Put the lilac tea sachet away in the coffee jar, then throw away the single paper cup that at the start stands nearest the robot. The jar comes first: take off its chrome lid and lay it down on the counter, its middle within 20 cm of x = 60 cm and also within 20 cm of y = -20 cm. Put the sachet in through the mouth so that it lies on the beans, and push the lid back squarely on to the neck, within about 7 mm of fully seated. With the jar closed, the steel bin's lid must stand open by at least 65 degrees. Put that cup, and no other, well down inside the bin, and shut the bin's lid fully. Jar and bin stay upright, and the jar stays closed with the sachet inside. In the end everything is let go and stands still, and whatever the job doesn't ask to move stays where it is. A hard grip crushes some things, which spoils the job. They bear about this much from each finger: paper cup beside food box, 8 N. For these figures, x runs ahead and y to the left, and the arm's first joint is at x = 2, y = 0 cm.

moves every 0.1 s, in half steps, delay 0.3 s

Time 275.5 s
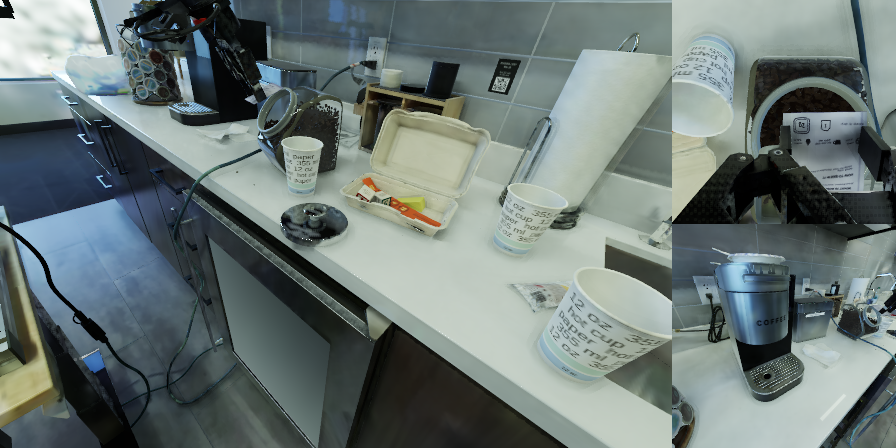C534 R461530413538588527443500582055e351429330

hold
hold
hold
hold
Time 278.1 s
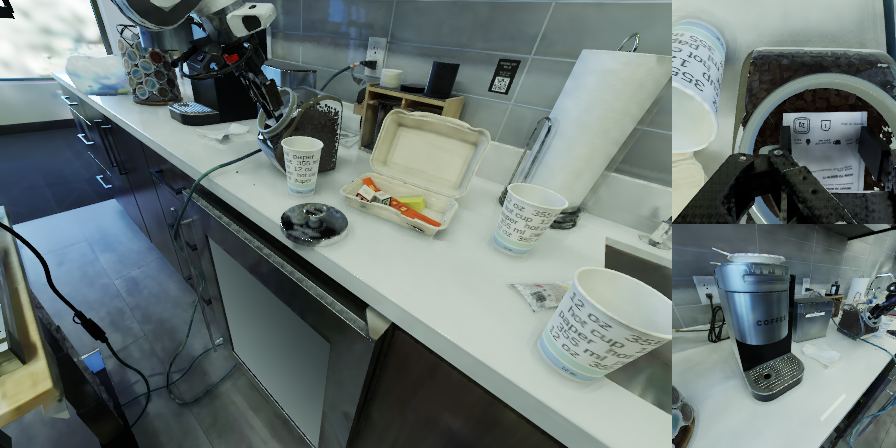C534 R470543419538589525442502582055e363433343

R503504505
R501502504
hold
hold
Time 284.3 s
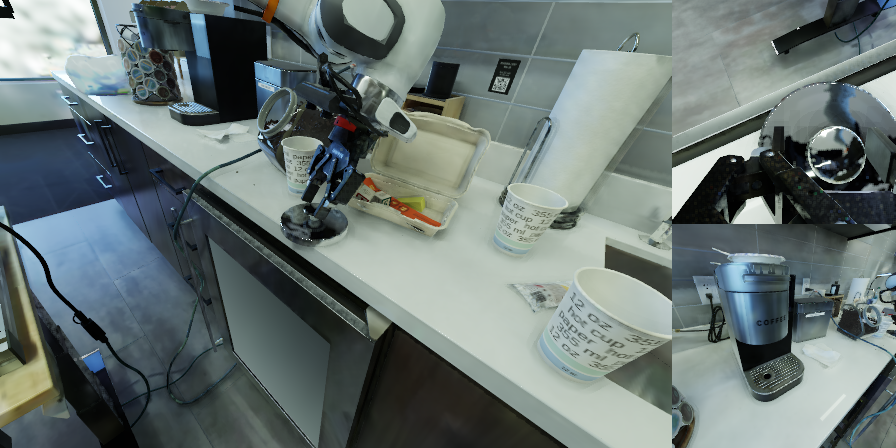C534 R495565354458588476458505591064e411475352

R507526529510496501500
R507520529510496501500
R507514529510496501500
R505510528510496502500
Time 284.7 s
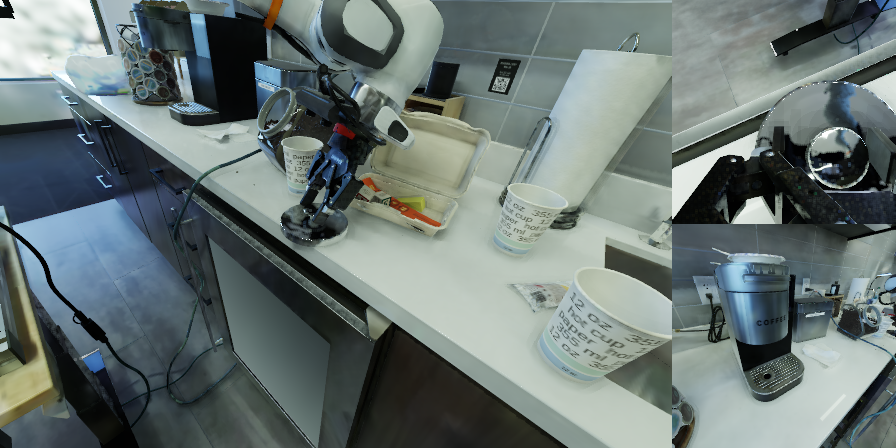C534 R495568354458587476458505591064e411477352

R505510528510496502500
R505510528510496502500
R504508524510496502500
R502506515506498501500
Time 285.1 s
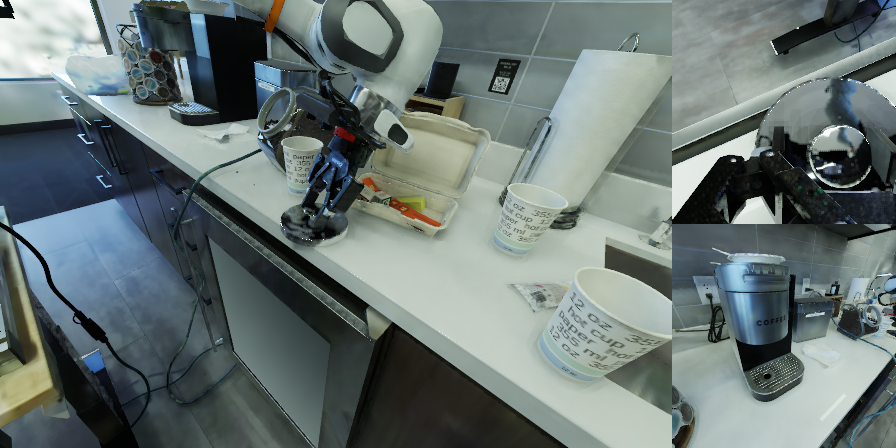C534 R495568355458588476458504590064e411477352

R500502506
hold
R498496500
R496496499
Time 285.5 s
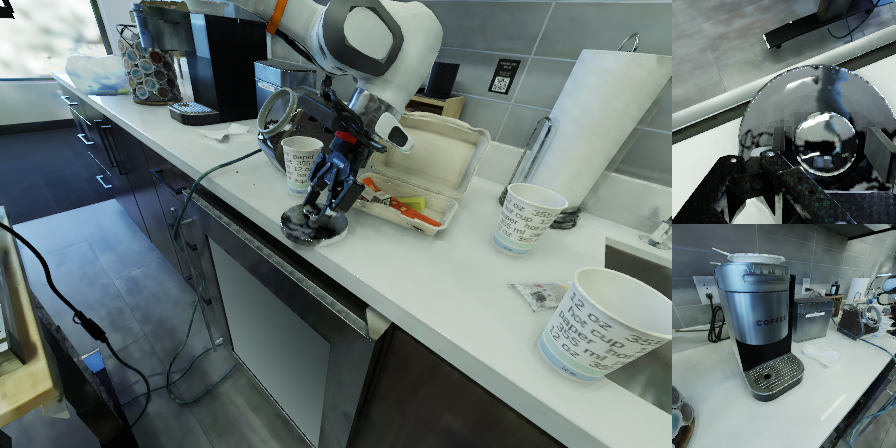C534 R496570358458588479456501590064e412479352

R494496499
R494496500
R494496500
R496498501
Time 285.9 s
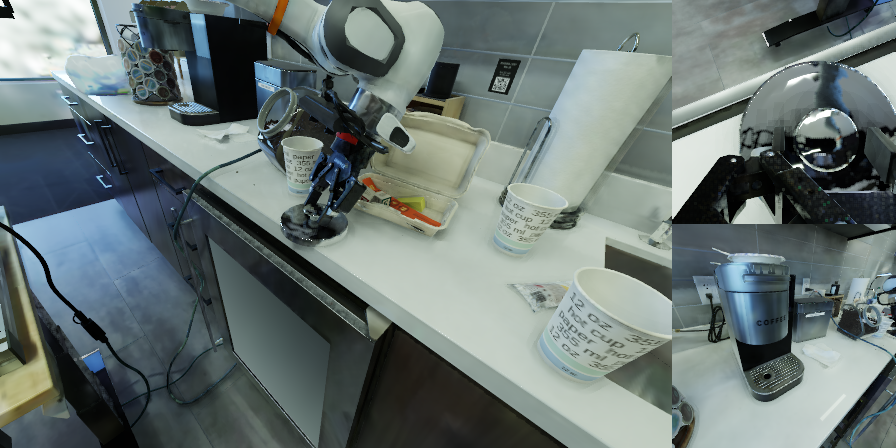C534 R497570358458589479456501590064e412479352

R496498499
hold
hold
R498498500500500500460
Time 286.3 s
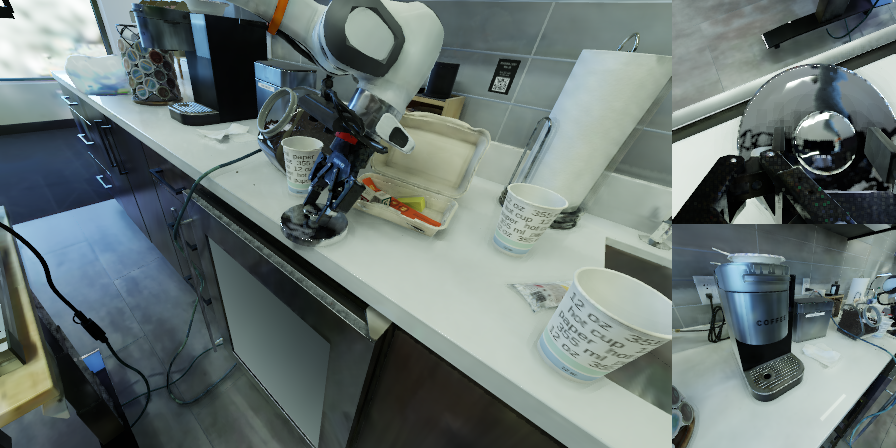C534 R496570358458588479456500590064e412479352

R498498500500500500460
R498496500500500500460
R498496500500500500460
R498498500500500500460
R498498500500500500460
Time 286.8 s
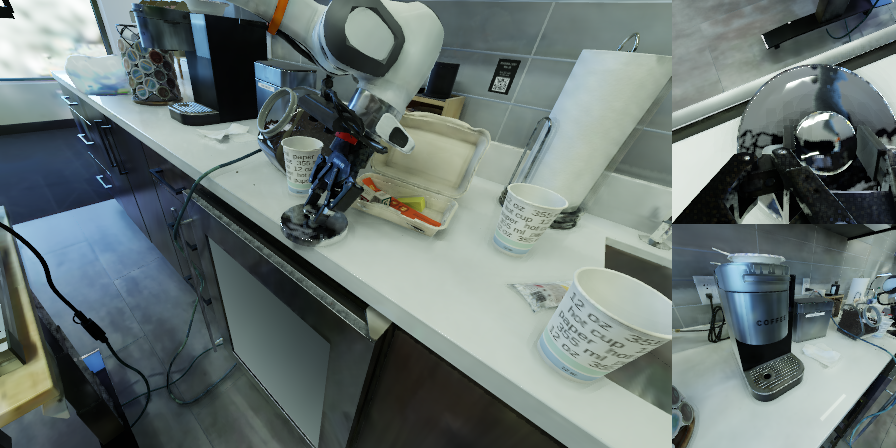C534 R496569358458588479456500590042e412479352

R498498500500500500460
hold
R498470500
R498442500
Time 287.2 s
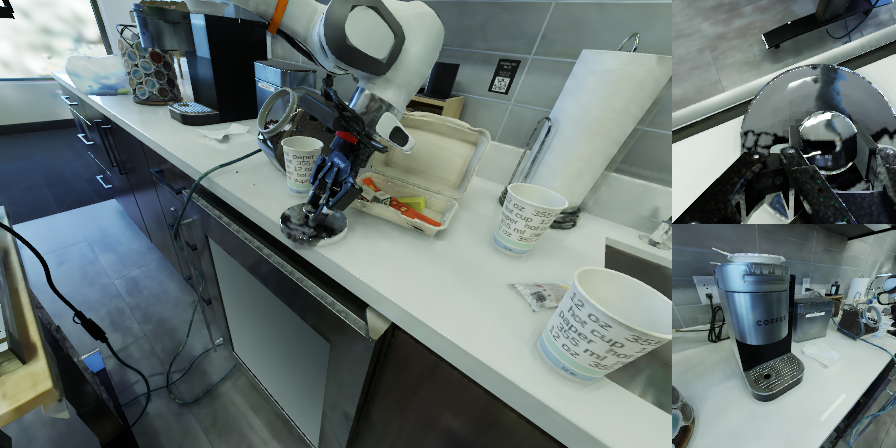C534 R496569358458588479456500590042e412478352

R486406497503500497490
R478380497504498493490
R452386494508496485490
R436414492506494485490
R410432490510494478490
R418462490507494479490
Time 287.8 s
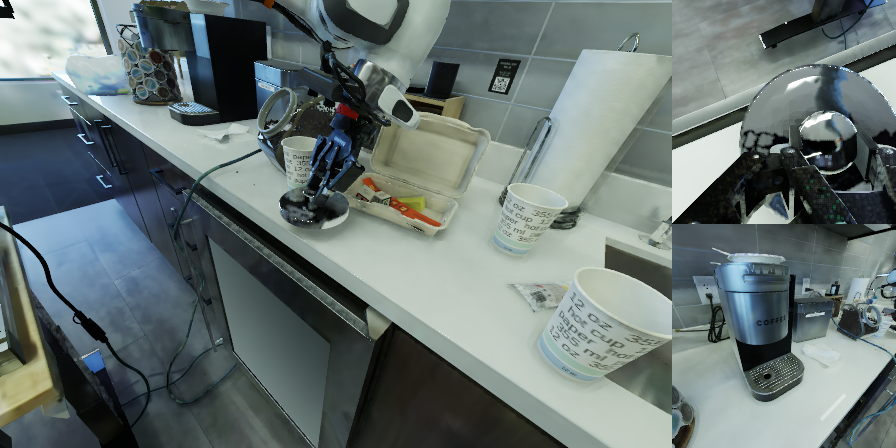C534 R495555358460590482457499590042e407470351

R410468498510492476490
R409470510514492470490
R411468519514492469490
R415464534515494465490
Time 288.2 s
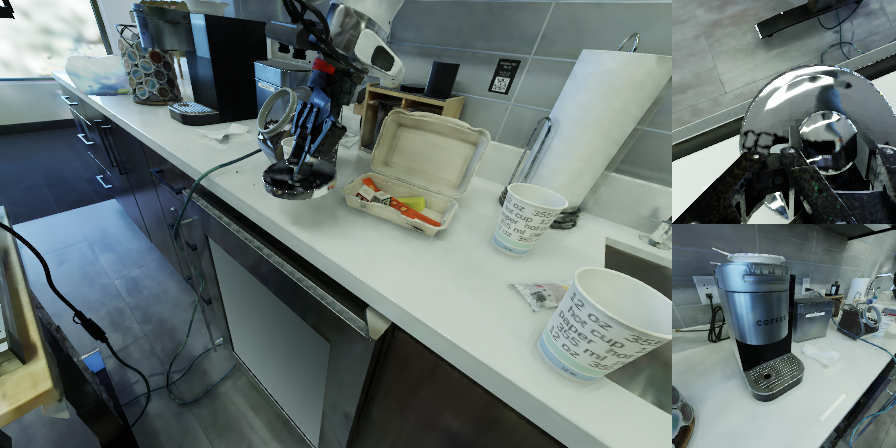C534 R486546359468594486455498589042e394452348

R420462548516494463490
R429466554516496463490
R438470565517496465490
R447472571517496465490
